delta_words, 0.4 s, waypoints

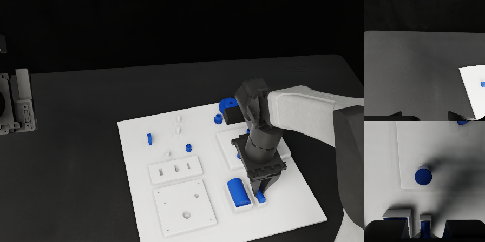R 160 677 414, -3 99 10, 97 0 25, 11. L -304 488 433, -9 67 74, 99 -2 13, 74. Camera 706, 0 74 67, 100 0 0

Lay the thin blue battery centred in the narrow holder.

R left 1 down 3 away 1 tipaway 1 tipleft 1 open 11 L right 0 tipaway 0
